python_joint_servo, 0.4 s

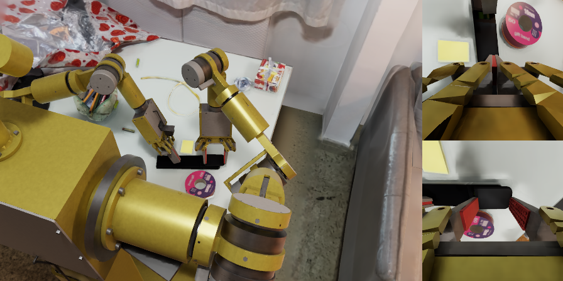R joints -52 93 -144 90 41 -121 -133, 393 -219 38, -20 -6 -98, 31 -95 -1, 54. L joints -123 -108 154 -79 -39 83 3, 358 -100 34, -12 -48 -87, -95 -18 24, 0. Camera -210 -411 1032, 55 19 -82, 32 -95 0
right.servo_j([-0.904, 1.617, -2.507, 1.563, 0.712, -2.110, -2.316])
right.gripper.move(0.054)
left.servo_j([-2.148, -1.883, 2.690, -1.381, -0.686, 1.447, 0.054])
left.gripper.move(0.000)

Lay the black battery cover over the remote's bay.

right.servo_j([-0.913, 1.613, -2.512, 1.571, 0.703, -2.102, -2.316])
right.gripper.move(0.050)
left.servo_j([-2.152, -1.887, 2.693, -1.373, -0.686, 1.453, 0.051])
